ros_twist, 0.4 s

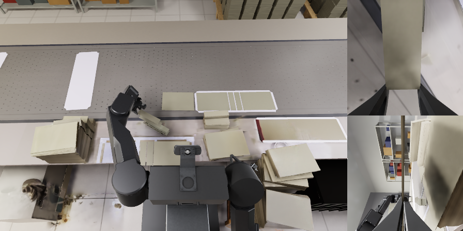R 224 -278 131, 95 30 1, 1 1 -100, 2. L 561 288 75, -14 -22 -96, -86 51 0, 37. Camera -159 43 1249, 50 0 -86, 0 -100 -1

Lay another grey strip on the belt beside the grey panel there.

right_twist: {linear: {x: 0.000, y: 0.000, z: 0.000}, angular: {x: 0.00, y: 0.00, z: 0.00}}
right_gripper: {position: 0.000}
left_twist: {linear: {x: 0.002, y: -0.002, z: 0.013}, angular: {x: 0.00, y: 0.01, z: 0.00}}
left_gripper: {position: 0.027}
